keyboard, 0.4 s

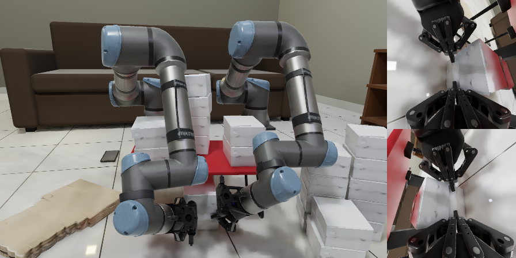R -4 513 701, 44 53 73, 2 80 -60, 0. L 78 508 706, -50 70 52, -4 -61 79, 1. Camera 569, 0 28 96, 100 -1 0

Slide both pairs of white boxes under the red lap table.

R> w4 i1 x1 L> f1 w4 x1
